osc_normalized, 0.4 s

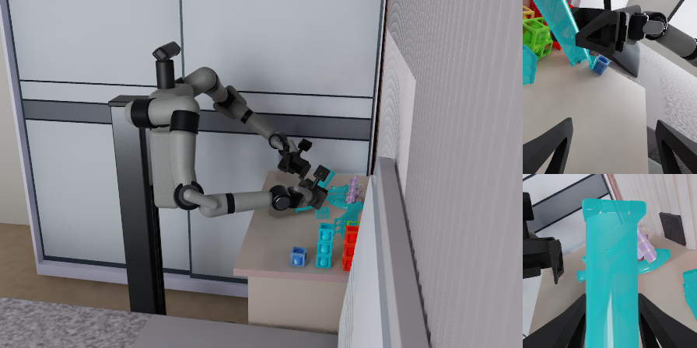R 507 6 162, 31 94 -10, 85 -33 -41, 39. L 419 132 167, 7 -99 -14, -88 -13 46, 66. Camera 480 -1755 855, -9 93 -34, 100 10 0

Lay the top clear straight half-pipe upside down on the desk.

[-0.280, 0.049, -0.004, 0.545, 0.069, -0.056, 0.27, 0.147, -0.153, -0.002, -0.559, 0.113, 0.178, -0.34]
